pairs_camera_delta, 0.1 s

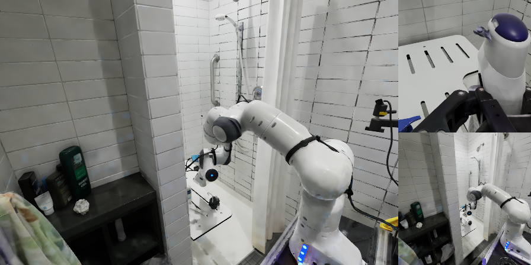R 20 232 1339, -14 2 99, 98 -13 14, 29. Camera 639, -4 -94 -34

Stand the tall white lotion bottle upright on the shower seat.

position x=+5 y=+77 z=+44 rotation rx=-2.0 ry=-2.2 rz=+0.3 grip=-29
